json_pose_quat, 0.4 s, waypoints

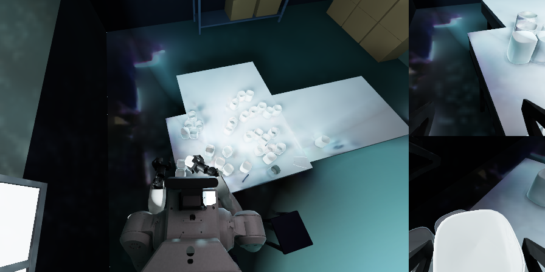R 414 52 167, 52 75 -41, 82 -57 -1, 89. L 437 258 176, 93 2 -37, 2 -100 -2, 89. Camera 57 -33 1348, 43 -2 -90, -1 -100 1
{"right": {"position": [0.414, 0.052, 0.167], "rotation": [0.253, -0.746, -0.386, -0.480], "gripper": 0.089}, "left": {"position": [0.437, 0.258, 0.176], "rotation": [0.011, -0.827, -0.002, -0.562], "gripper": 0.089}}

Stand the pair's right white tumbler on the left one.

{"right": {"position": [0.424, 0.008, 0.219], "rotation": [0.248, -0.751, -0.401, -0.462], "gripper": 0.090}}
